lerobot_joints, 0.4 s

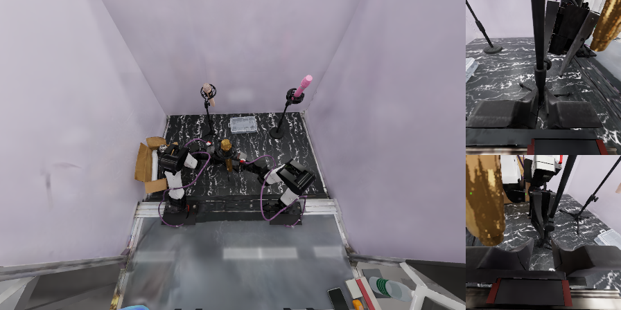R joints 42 92 20 70 -26 -10, 244 11 128, 36 93 -3, 92 -35 17, 43. L joints -17 113 34 79 79 0, 275 51 96, -10 -100 0, -100 10 1, 13. Camera -197 -22 977, 50 2 -87, 1 -100 -2
{"right_j1.pos": 42.0, "right_j2.pos": 92.0, "right_j3.pos": 20.3, "right_j4.pos": 70.4, "right_j5.pos": -26.2, "right_j6.pos": -10.3, "right_grip.pos": 50, "left_j1.pos": -16.9, "left_j2.pos": 113.2, "left_j3.pos": 33.8, "left_j4.pos": 78.8, "left_j5.pos": 79.1, "left_j6.pos": 0.2, "left_grip.pos": 15}

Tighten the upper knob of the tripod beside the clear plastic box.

{"right_j1.pos": 42.7, "right_j2.pos": 92.9, "right_j3.pos": 23.5, "right_j4.pos": 73.2, "right_j5.pos": -24.1, "right_j6.pos": -11.5, "right_grip.pos": 51, "left_j1.pos": -16.9, "left_j2.pos": 113.9, "left_j3.pos": 32.5, "left_j4.pos": 74.1, "left_j5.pos": 79.5, "left_j6.pos": 0.5, "left_grip.pos": 0}
